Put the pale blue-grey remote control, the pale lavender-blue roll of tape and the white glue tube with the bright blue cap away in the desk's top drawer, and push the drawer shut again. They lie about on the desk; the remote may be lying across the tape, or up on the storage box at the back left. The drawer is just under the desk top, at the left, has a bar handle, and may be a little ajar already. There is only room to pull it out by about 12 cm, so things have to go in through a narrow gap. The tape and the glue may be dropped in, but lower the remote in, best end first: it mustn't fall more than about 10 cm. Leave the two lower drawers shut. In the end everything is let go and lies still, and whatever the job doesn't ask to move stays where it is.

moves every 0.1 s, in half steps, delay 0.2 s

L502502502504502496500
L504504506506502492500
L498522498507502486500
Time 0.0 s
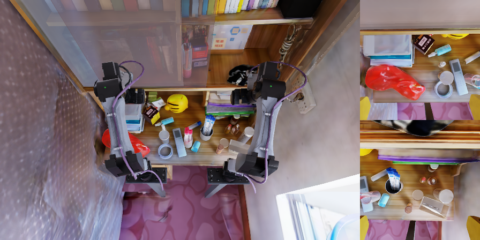C562 R575673367501589545600500499093 L447674372500588548600500500093

L492532492511500479500
L481544481513498477500
L479546479517498475500
L487530487517502481500
L489532489517504483500
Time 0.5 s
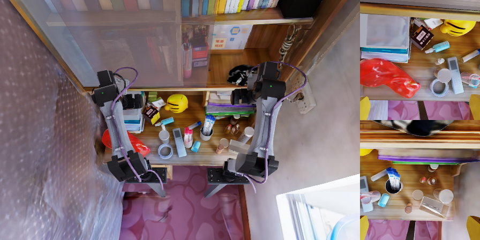C562 R575673367501589545600500499093 L443683369506589546599490505093

L487536489517504483500
L485538485515502483500
L483540483515500483500
L483542483517502483500
L485538485515502485500
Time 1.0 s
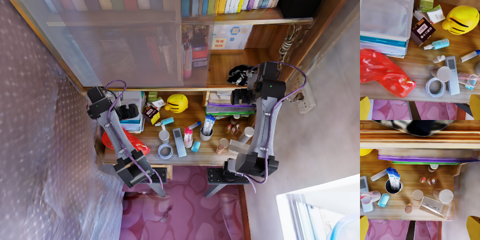C562 R575673367501589545600500499093 L437695363513587548597479512093

L485542483515502485500
L485544485517502485500
L485544483515500485500
L483548483515500485500
L483552483515500485500
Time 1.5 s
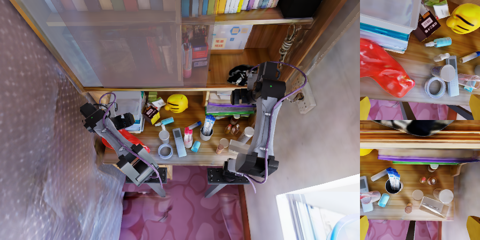C562 R575673367501589545600500499093 L431707357519584551593469518093

L485552485513500485500
L485554483513500483500
L483554483513500483500
L485552483513498485500
L487554481513498485500
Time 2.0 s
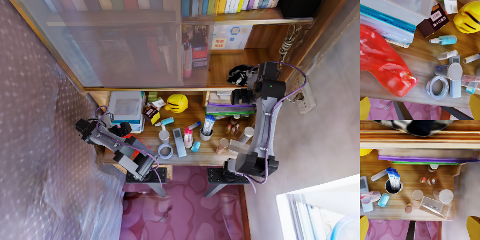C562 R575673367501589545600500499093 L425720351523582553589460523093

L487556479515498485500
L487552481513498485500
L491556478513496483500
L491556476515496483500
L493552478515496483500
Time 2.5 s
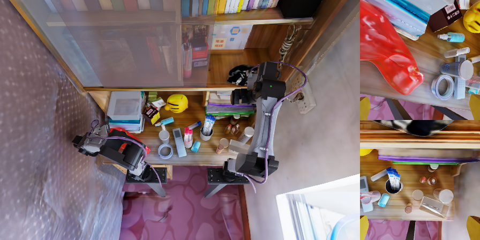C562 R575673367501589545600500499093 L420733344526579556584453528093

L495556476515496483500
L497556476515494483500
L499550478515494483500
L503554476515492483500
L503556476515492481500
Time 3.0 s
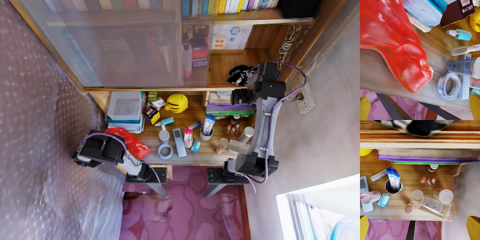C562 R575673367501589545600500499093 L416747337530575559576444532093

L503548480515492481500
L505550478515492481500
L497552478515490483500
L493544480513490487500
L495548478513490485500
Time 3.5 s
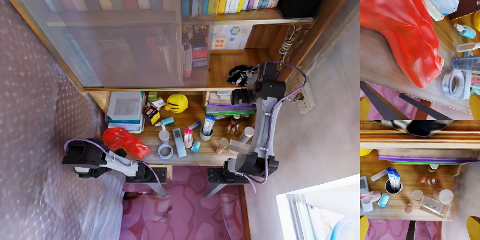C562 R575673367501589545600500499093 L416761330535570563567435535093

L499552476513488485500
L501548478513490483500
L511552475513488481500
L515554475513488481500
L517546479511490481500
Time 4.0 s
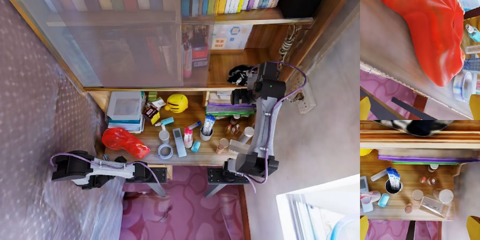C562 R575673367501589545600500499093 L414775324535564568558428538093

L523550479511490479500
L525552477511490479500
L525546481511490479500
L531550482513488477500
L533552484513486475500
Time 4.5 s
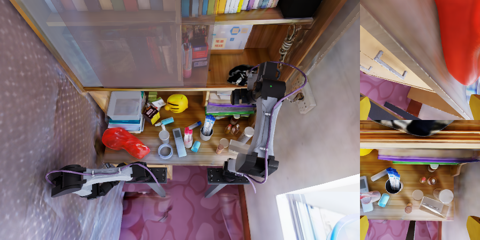C562 R575673367501589545600500499093 L415789319533559574549423540093

L531544488513488477500
L536546494513484475500
L534550498515482475500
L532544502515484475500
L531546514515478477500
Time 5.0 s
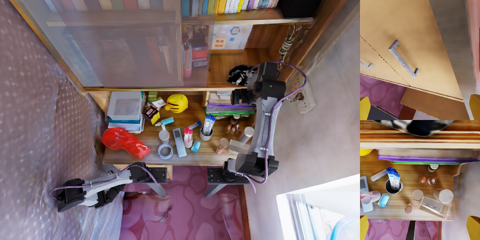C562 R575673367501589545600500499093 L417803314530554578539418542093

L527546525515474477500
L524540529517474477500
L522534543517470475500
L515522549517468477500
L511516552515470477500
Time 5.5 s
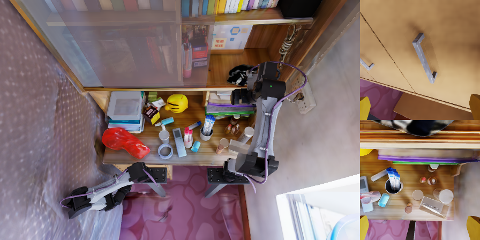C562 R575673367501589545600500499093 L421818315525550583530415543093

L508506544515474479500
L512496539513480475500
L516488537511482473500
L522484535511484471500
L526482535511486471500
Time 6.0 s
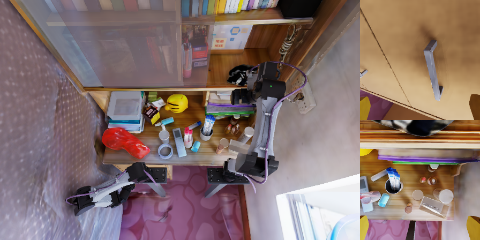C562 R575673367501589545600500499093 L422824320518548586520413544093

L534478536512486469500
L538476536512486469500
L542474538512488467500
L540474536512488469500
L536474530513490473500
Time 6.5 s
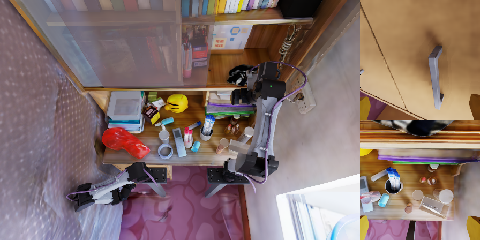C562 R575673367501589545600500499093 L422826322518548586513412546093

L531472524513490477500
L529472523513490477500
L529470521513490479500
L529470521513492479500
L529470521515492479500
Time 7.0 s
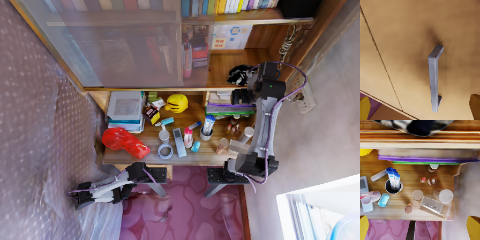C562 R575673367501589545600500499093 L423826324518548586509412547093

L527472519513494481500
L521476515511496483500
L515480509507498488500
L508486504504498492500
L506492502502500494500
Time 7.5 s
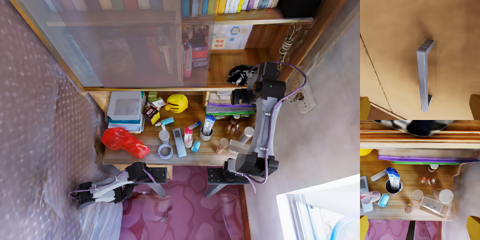C562 R575673367501589545600500499093 L426824326518542589502410543093

L504496500
hold
hold
L496504498
L496504498
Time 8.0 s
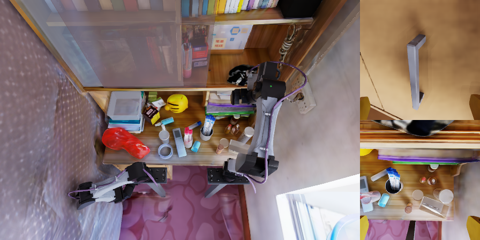C562 R575673367501589545600500499093 L427822327519540590499409541093

L496504498
L496504498
L496504498
L496504498
L498504498
L496504498
L496504498
L496504498
L498504498
L503518524498500502460
L511532550498500502460
L513532551500500504460
L510518536502494502460
L499504514504488502460
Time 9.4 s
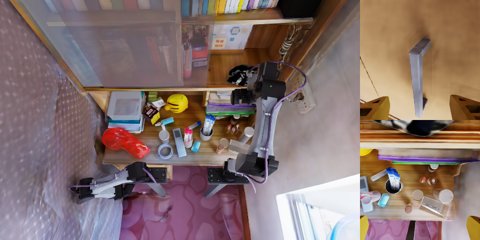C562 R575673367501589545600500499093 L429825331523542588501410543049

L490500505502488504475
L492498502502490504491
L494498502502490504491
L494498502502490504491
L494498502502492504491
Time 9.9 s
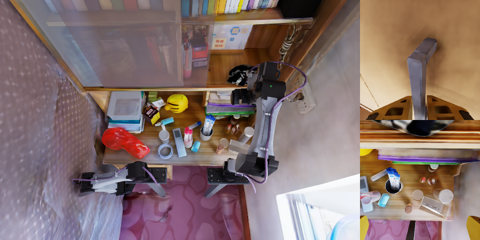C562 R575673367501589545600500499093 L430827333524541588500410543010

L494498502502492504491
L493498484502492504491
L492498468502492504491
L493498438502492502491
L492498418
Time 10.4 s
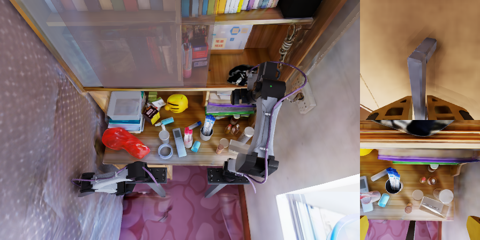C562 R575673367501589545600500499093 L430827333523541588500409543010

L496496426
L498496422
L496496422
L496496420
L497496438
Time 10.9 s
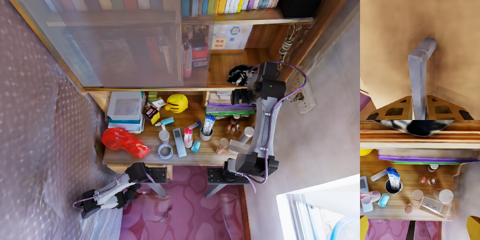C562 R575673367501589545600500499093 L430827319519540590499409541010

L497496448
L496498456
L496498456
L496498456
L496498460
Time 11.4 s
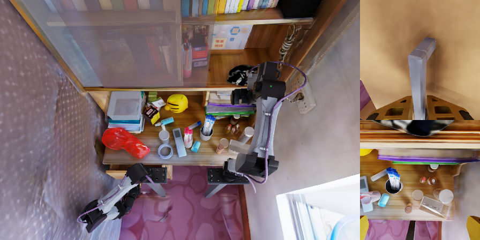C562 R575673367501589545600500499093 L430827311519540590500409541010

L496498464
L496498466
L496498468
L496498466
L497498472
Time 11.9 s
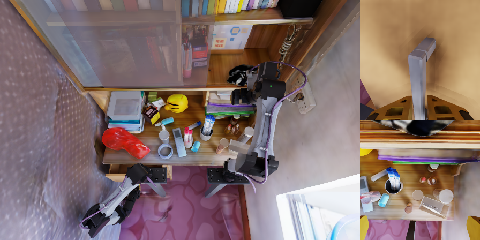C562 R575673367501589545600500499093 L429827306519540590500409541010

L497498476
L495498482
L495498484
L495498484
L495498484
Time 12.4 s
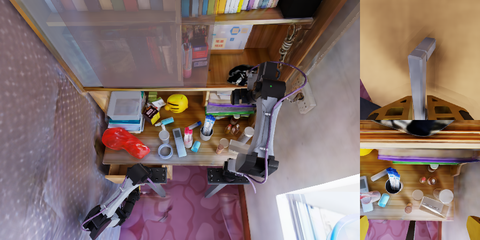C562 R575673367501589545600500499093 L429827304519540590500409541010

L495498484
L495498484
L495498484
L495498484500500500540
L495498484500500500540
L499496488500500498540
L510488499504502496528
L512486505506502494521
L510486505504502496508
L508490506
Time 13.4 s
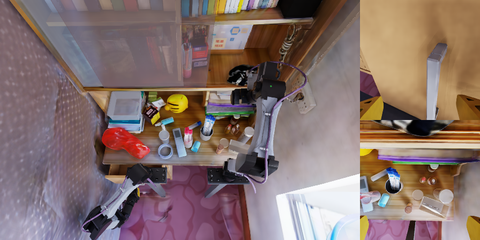C562 R575673367501589545600500499093 L427828301518542589501410543071

L506494504
hold
L501490490502502498500
L505480482504506494500
L498482468500512502500
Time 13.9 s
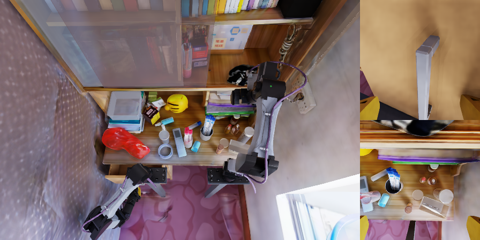C562 R575673367501589545600500499093 L429827302520540590499409541075

L487488451497518514500
L477486447493528526500
L475480451494536534500
L476464465498542538500
L483452481502548536500
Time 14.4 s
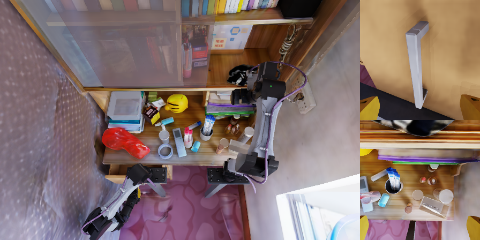C562 R575673367501589545600500499093 L430824297526540588504409540075

L488438497504550536500
L488432501506550536500
L486426505506548536500
L480428503504548538500
L479426511504546540500
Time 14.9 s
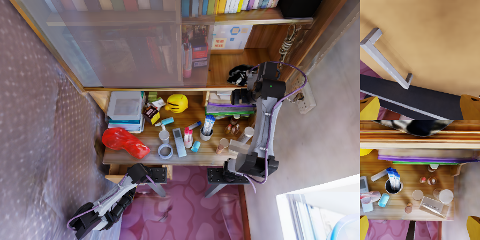C562 R575673367501589545600500499093 L427810296543545578535412532075

L477426515504546540500
L477430523504546542500
L475436527504546542500
L474442535506546542500
L472448542506544544500
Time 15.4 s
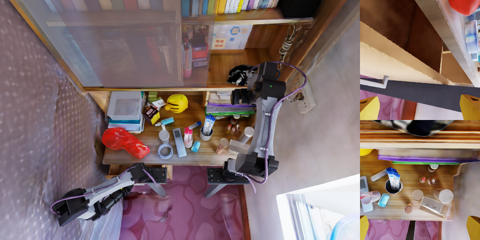C562 R575673367501589545600500499093 L426792300555549568555418516075

L473456549508544544500
L473462557510542542500
L471470564512542541500
L472474570514540541500
L474476571514540539500
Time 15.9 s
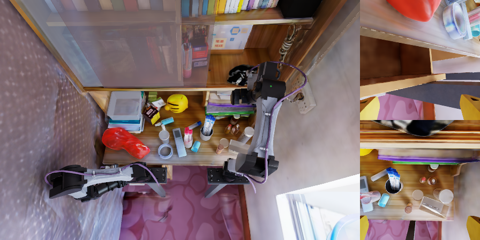C562 R575673367501589545600500499093 L426778309565558549570429491075

L474478573516540539500
L476482573516540537500
L478484573518540537500
L482484571520540535500
L486484569520540535500
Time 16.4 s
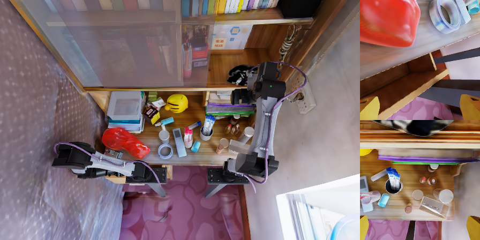C562 R575673367501589545600500499093 L427770321569566530573441464075

L491484565522542535500
L497484562522542535500
L503486558524544535500
L507490554524544537500
L512494547524544537500
